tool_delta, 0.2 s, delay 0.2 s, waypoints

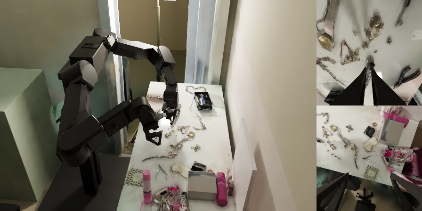R -8 825 976, 33 94 6, 16 0 -99, 99. L 81 1010 1338, 7 100 1, -97 7 22, 12. Camera 1062, 0 56 83, 100 0 0

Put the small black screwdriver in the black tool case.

R500500499499501501499 L552526498501500500501
